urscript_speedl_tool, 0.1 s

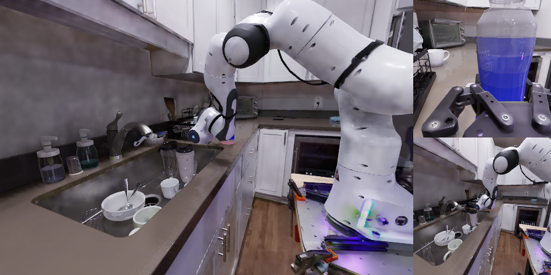R 135 183 1056, 57 0 82, 82 0 -57, 62. Camera 293, 0 23 97, 100 1 0

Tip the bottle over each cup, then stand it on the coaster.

speedl(in_tool([0.000, 0.000, 0.000, 0.00, 0.00, 0.00]), a=5)
rq_move(186)
